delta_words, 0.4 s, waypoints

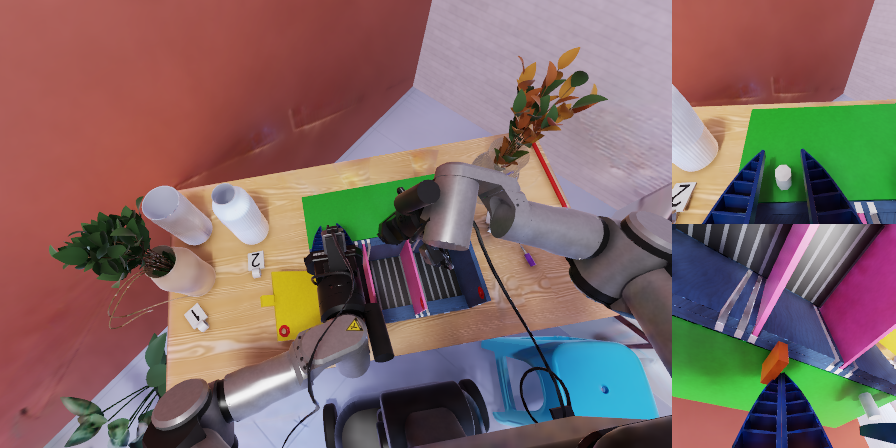R 89 709 273, -19 95 23, -78 0 -63, 0. L -50 693 256, -15 39 91, 99 0 17, 35. Camera 895, -5 93 37, 100 5 0

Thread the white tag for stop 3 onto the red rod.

R left 5 up 20 near 4 tipaway 0 L right 0 tipaway 0 open 1
